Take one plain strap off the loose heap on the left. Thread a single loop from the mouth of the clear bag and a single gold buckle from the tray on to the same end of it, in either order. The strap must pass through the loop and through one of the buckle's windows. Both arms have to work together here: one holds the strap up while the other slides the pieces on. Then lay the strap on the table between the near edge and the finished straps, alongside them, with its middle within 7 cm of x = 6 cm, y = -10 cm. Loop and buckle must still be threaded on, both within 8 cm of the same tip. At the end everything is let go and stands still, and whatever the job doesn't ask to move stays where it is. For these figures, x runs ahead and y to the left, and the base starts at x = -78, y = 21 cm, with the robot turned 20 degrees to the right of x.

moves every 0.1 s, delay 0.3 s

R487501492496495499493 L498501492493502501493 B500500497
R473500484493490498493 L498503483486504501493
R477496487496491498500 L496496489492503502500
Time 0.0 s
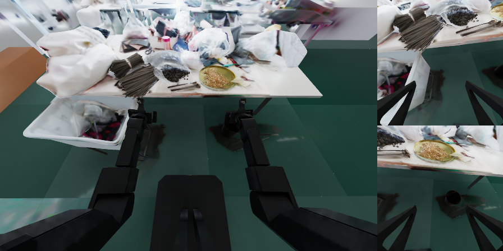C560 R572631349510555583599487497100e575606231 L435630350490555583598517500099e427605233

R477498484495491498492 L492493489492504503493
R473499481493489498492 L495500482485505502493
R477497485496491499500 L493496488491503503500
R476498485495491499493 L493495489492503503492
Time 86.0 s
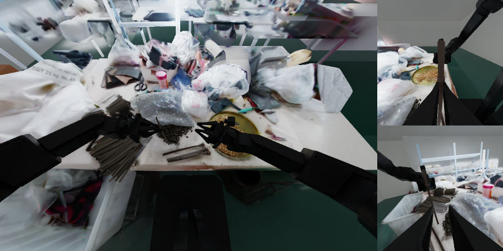C560 R510596301406488531529516594030e621579252 L476593297600500500500500400007e380561250

R530505505495509495500
R532504508495511494500
R528503504495508495500
R529504505495509495500
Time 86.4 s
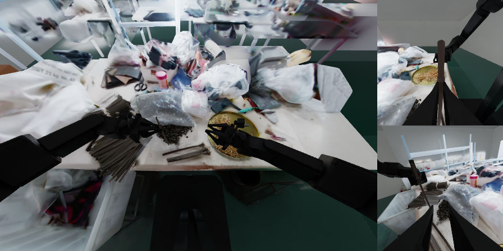C560 R521601303410498544543521588030e628574246 L476593297600500500500500400007e380561250

R531505508495511495500
R526503504495508496500
R529505505495509495500
R531504508495510494500
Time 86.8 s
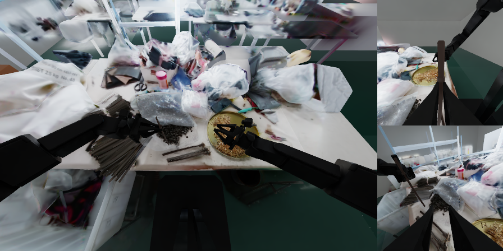C560 R533605306418510556556524579030e632569242 L476593297600500500500500400007e380561250

R527504505495508495500
R528503506495509495500e508490488
R530505507494511494500e507491487
R527503506496509495500
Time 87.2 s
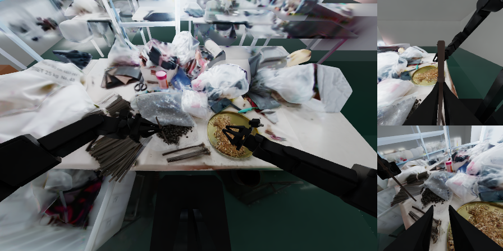C560 R542610308426520564567525570030e636565238 L476593297600500500500500400007e380561250

R528503507496508495500
R532505509494510495500
R527504506495508495500
R529505506496509494500
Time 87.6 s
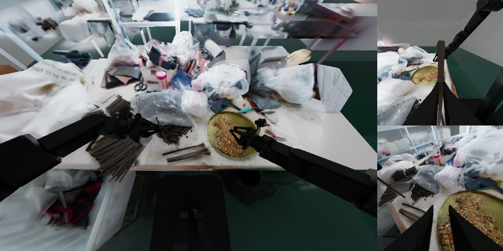C560 R553615309437532570577524559030e638562234 L476593297600500500500500400007e380561250

R532507508494511494500
R528505506495509495500
R529504508496509494500
R534508508494511493500
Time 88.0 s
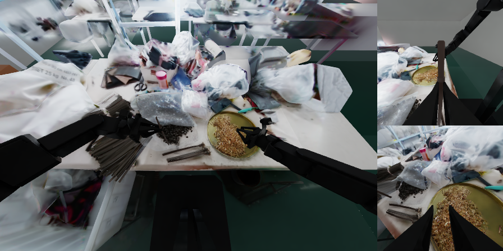C560 R566619312451544575587522544031e640559233 L476593297600500500500500400007e380561250

R529506507495509495500
R532507508495509494500
R537509509494511493500
R533506509496510494500e500500496
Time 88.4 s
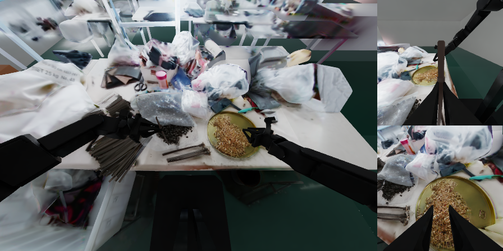C560 R576623314465554576594518531031e641557232 L476593297600500500500500400007e380561250

R533504511496510494500e500502497
R536507510495512493500
R528507509496509494500
R525509511496510495500
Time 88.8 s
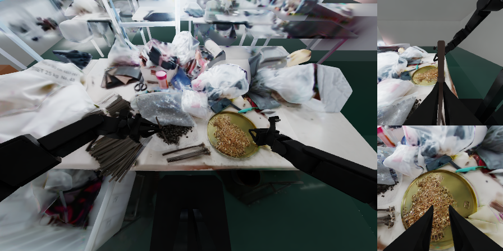C560 R588628315480564574598512517031e641556232 L476593297600500500500500400007e380561250

R528513512494512493500
R520507514497509495500
R511511513498508499500
R508520507495508501500
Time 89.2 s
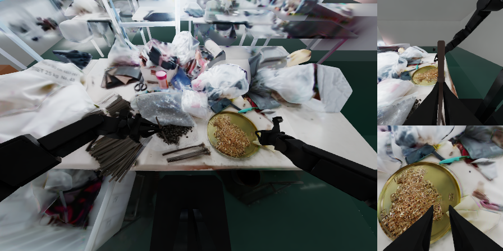C560 R600635315497573569600502502031e640558232 L476593297600500500500500400007e380561250

R507522508495509501500
R505510508498506500500
R503506508499504501500
R501507507498504501500
